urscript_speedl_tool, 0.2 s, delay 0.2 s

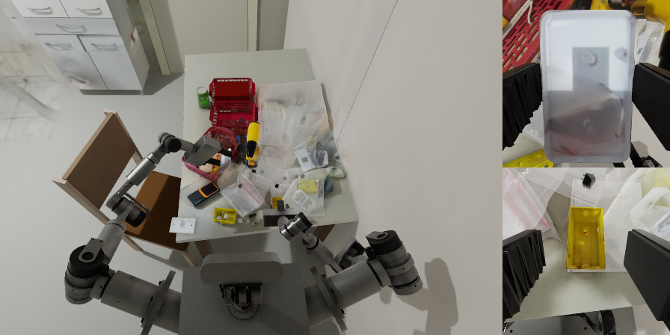R 125 1143 505, 1 77 64, 100 -4 3, 60. L -116 1085 718, 68 71 18, 70 -70 15, 67. Camera 1242, 1 85 53, 100 -1 0

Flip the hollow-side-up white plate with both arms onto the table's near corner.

speedl(in_tool([0.000, 0.000, 0.000, 0.00, 0.00, 0.00]), a=5) # right
rq_move(41) # right
speedl(in_tool([-0.175, 0.038, -0.045, -0.41, -0.39, -0.79]), a=5) # left
rq_move(163) # left
